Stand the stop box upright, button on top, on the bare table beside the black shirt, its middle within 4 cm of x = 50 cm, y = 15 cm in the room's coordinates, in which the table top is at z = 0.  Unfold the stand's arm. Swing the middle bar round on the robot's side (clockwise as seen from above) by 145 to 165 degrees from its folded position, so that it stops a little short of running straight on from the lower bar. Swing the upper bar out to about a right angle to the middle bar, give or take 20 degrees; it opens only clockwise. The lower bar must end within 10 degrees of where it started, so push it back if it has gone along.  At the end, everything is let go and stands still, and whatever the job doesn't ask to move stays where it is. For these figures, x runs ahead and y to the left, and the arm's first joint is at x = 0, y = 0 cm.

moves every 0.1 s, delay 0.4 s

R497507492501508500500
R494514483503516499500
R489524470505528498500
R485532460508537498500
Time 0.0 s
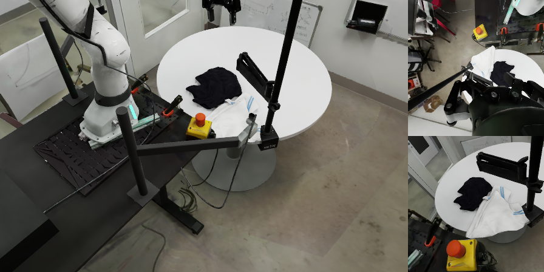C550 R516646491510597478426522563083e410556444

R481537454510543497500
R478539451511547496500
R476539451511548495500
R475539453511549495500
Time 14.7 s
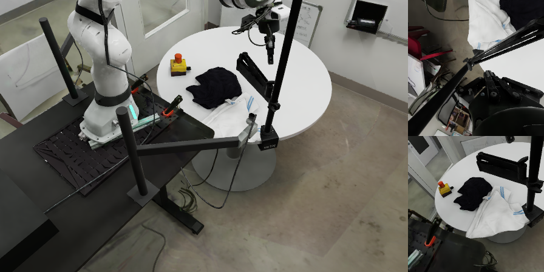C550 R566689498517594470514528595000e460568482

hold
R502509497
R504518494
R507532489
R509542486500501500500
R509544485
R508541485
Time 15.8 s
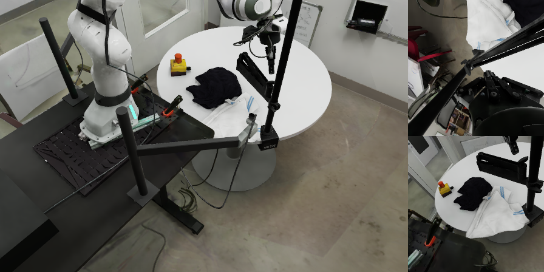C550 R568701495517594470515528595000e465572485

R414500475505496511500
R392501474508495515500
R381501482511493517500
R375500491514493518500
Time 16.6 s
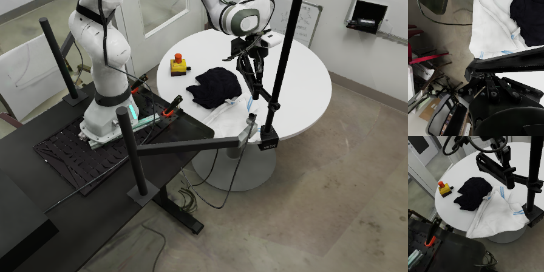C550 R554707487513597478507521597000e461568479

R389496545510489510500
R395494552506489507500
R404493560504489504500
R411492566503489502500
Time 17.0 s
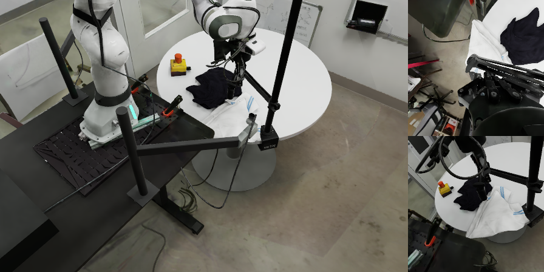C550 R537708487506599491499509600000e454562472

R423492566502491501500
R434491563502493500500
R455490530501497501500
R473488498500501501500
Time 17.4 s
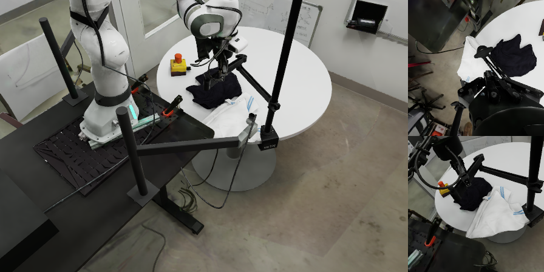C550 R517708496501600499489501599000e445558468

R481473492500500499500
R486458494500498498500
R504454504501496496523
R521455513501495494523
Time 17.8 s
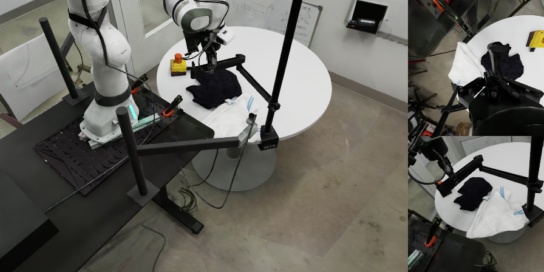C550 R508708507501600501483500599000e441557469

R535469520500494494540
R545484524499493495535
R549495527498492496530
R550504529497492496522
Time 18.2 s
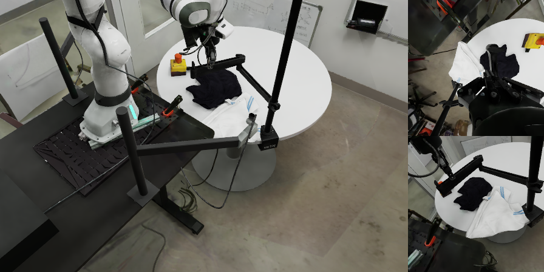C550 R508699508503600503480498598007e435555464

R545508527497493497513
R539508525498494497505
R526507517499496498500
R514505511
